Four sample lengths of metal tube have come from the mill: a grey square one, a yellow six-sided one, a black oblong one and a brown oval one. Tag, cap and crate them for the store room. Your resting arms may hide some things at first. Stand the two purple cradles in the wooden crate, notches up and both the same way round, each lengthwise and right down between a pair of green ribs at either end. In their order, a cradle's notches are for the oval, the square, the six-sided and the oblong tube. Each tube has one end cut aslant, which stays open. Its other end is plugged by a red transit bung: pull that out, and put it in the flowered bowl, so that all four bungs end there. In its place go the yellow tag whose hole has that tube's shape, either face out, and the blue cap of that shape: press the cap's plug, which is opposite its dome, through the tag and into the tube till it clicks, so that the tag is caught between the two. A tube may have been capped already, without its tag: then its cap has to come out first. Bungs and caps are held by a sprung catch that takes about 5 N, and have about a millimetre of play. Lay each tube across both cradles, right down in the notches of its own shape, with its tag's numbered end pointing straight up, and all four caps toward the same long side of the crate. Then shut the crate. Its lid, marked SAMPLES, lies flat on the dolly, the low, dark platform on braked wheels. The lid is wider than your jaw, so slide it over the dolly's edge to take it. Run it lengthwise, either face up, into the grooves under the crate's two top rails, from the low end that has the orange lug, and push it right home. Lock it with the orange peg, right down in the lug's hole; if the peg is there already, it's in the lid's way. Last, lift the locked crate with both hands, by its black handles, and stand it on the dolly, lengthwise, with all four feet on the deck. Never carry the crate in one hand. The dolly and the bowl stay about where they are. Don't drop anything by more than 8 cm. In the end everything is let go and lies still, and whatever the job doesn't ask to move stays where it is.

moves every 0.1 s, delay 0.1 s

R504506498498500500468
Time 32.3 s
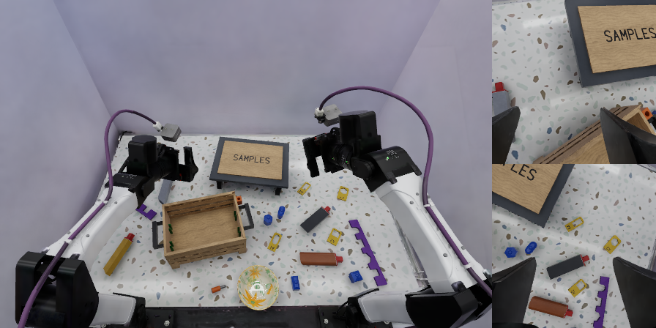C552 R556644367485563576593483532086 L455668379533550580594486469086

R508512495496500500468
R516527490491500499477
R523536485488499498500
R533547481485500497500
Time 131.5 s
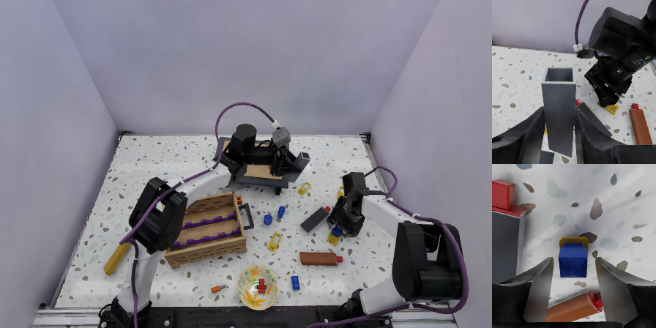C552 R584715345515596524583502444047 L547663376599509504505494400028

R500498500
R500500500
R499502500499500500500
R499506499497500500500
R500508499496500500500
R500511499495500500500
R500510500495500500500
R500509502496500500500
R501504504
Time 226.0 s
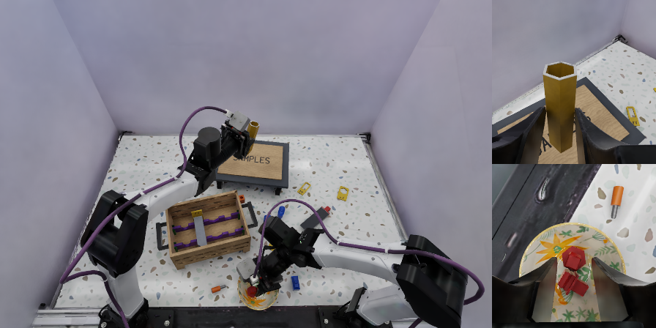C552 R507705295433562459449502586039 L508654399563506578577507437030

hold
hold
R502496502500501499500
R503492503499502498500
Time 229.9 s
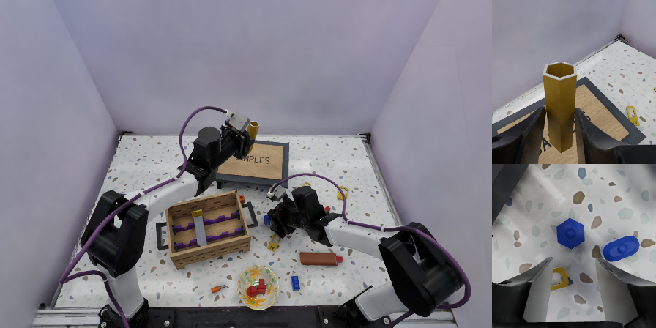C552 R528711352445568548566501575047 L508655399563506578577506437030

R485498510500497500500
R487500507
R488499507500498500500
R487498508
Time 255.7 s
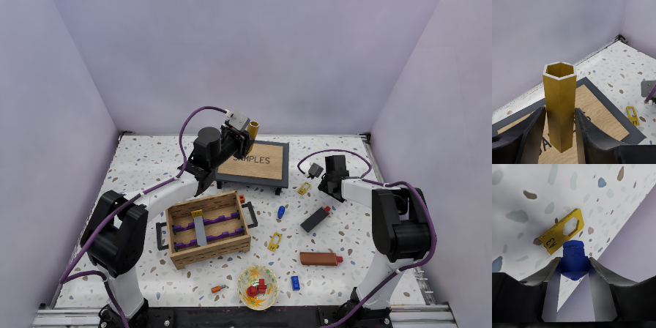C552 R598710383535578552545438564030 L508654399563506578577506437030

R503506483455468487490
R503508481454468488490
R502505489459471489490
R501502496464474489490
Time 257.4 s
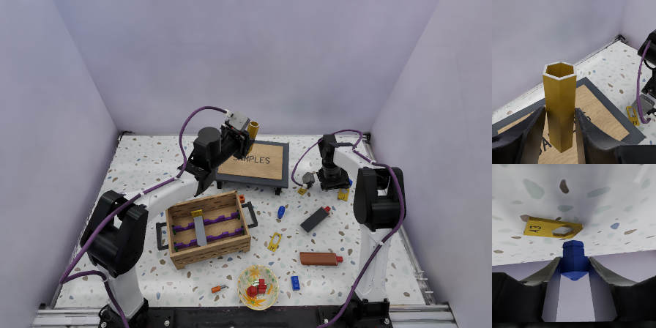C552 R599712390536592513492490599030 L508654399563506578577506437030

R499503495497499498490
R500500497
hold
hold
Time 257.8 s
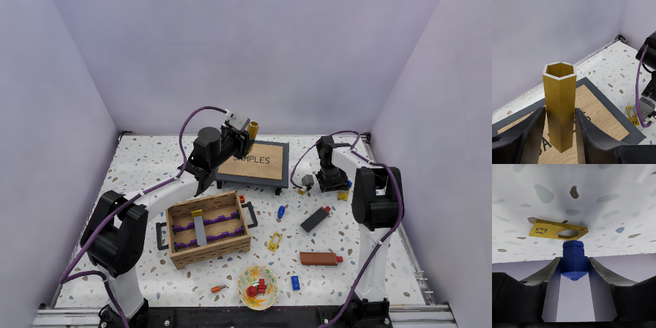C552 R599713389538592510491493599030 L508654399563506578577506437030

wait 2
R500501499
R500502499
R500504498499500500490
R500506497
R500509497498500500490
R500511496497500500490
R500513496496500500490
R500514496496500500490
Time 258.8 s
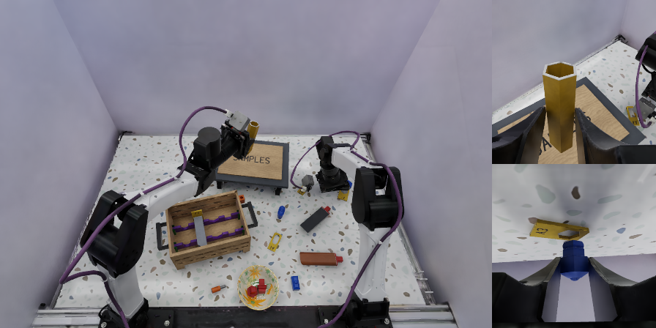C552 R599714389538592509491494599030 L508654399563506578577506437030

R500512497497500500490
R500508498
R500505499
R500504499
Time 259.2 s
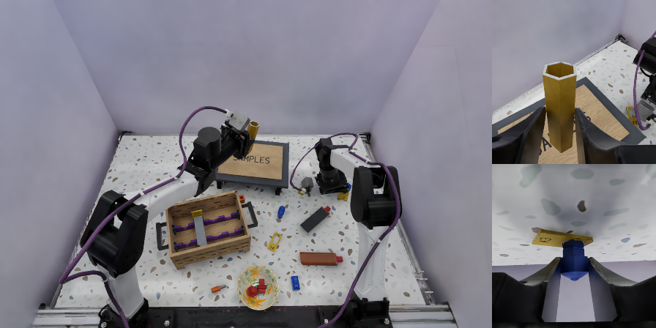C552 R599716388538592507491496599030 L508654399563506578577506437030

R500504499
R500504499
R500504499
R500504499
R500503499
R500502499
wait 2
R500501500500500501529
R500501500500500501529
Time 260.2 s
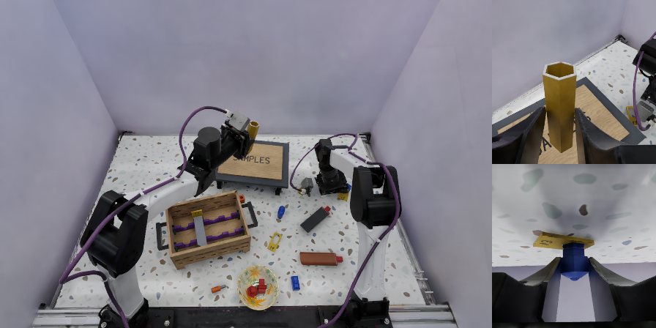C552 R599717388538592507490497599030 L508654399563506578577506437030

R500501500500500501527
hold
hold
hold
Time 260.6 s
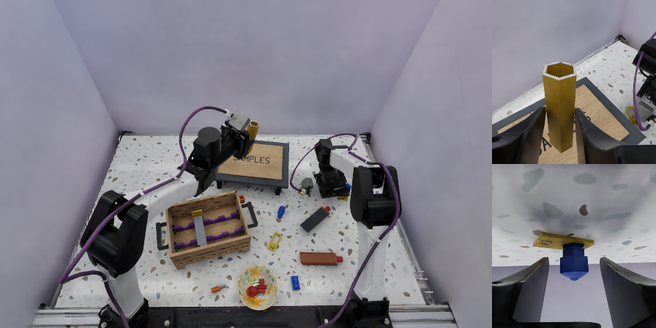C552 R599717388538592507490497599057 L508654399563506578577506437030

hold
R500498498499501500500
R500495497
R500487498500501500500
R500479501502502501500
R501469502508508502500
R502458505514514503500
R502448517529525507500
R501440528542533511500
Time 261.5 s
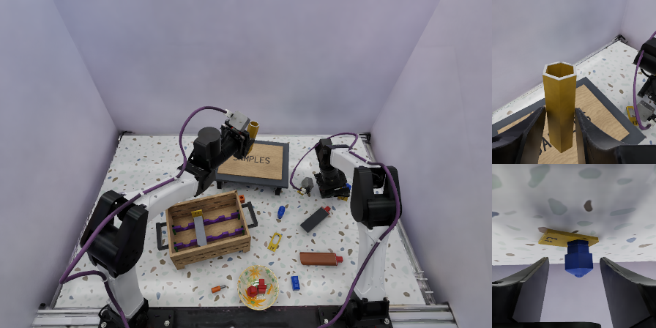C552 R599715387538592506495496600057 L508654399563506578577506437030

R502435534552539515500
R503436536556541518500
R503441529554539521500
R502445524551537523500
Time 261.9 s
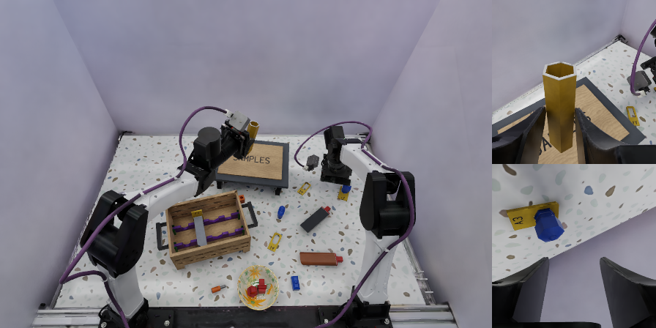C552 R600701393534589531529459587057 L508654399563506578577506437030

R501452521548536525500
R499455520548536528500
R497467517546537531500
R496477514544537534500
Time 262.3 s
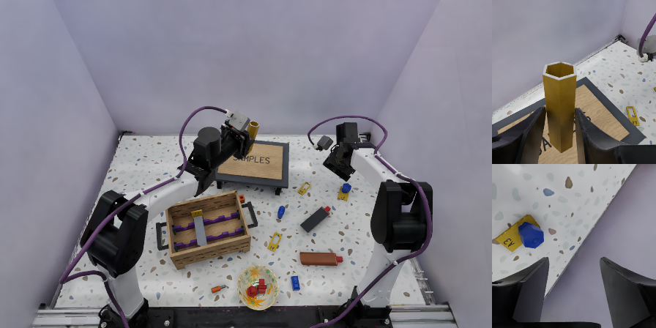C552 R601693395531580552563442552057 L508654399563506578577506437030

R494489512542538537500
R493496511541538539500
R492499509539536540500
R491497508539535540500
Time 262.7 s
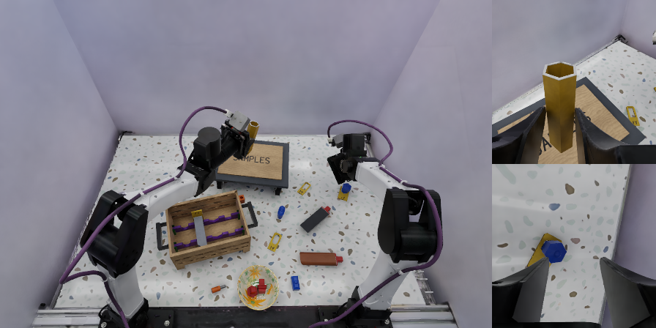C552 R600699392530573561589456509057 L508654399563506578577506437030

R492496504535532536500
R493496500531529532500
R496496496525523525500
R498498494520518520500
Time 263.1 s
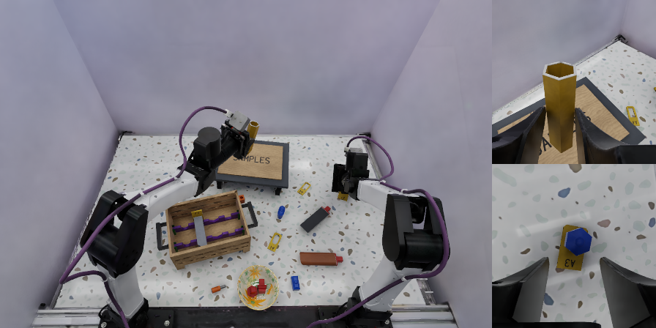C552 R598709385528571565596485475057 L508654399563506578577506437030

R500493497515513513500
R500489500512508509500
R500482508512505505500
R500479512512503503500
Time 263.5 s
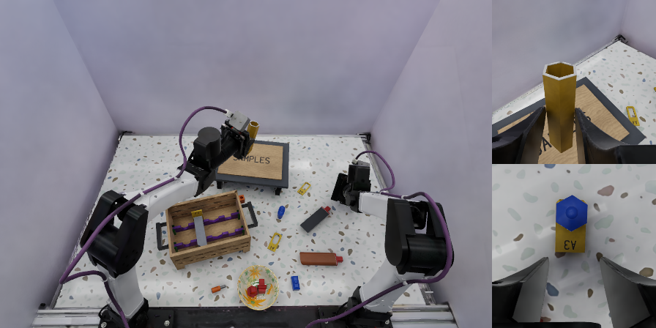C552 R598715378528572564593497463057 L508654399563506578577506437030

R501477514512503502500
R501477515511502502500
R501478514510502501500
R501478514510502501500
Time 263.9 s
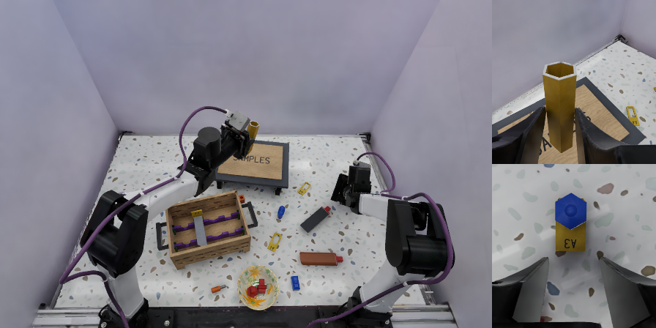C552 R598714378527571565592499462057 L508654399563506578577506437030

R502480512509502501500
R501485509507501501500
R501492506504501500500
R500499502
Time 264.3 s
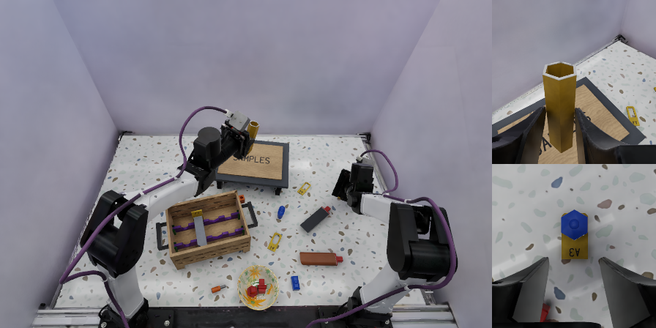C552 R598709381528566570592503461057 L508654399563506578577506437030

hold
R500502499
R500503499
R501503499
